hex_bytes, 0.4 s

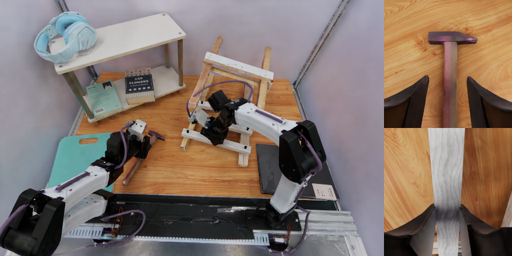R 120 764 468, -33 94 13, 29 -4 96, 30. L -179 777 453, 36 45 82, 91 2 -42, 45. Camera 846, 2 82 57, 100 -3 0

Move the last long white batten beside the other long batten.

7F88058217EE816812FFF800800800800800800807
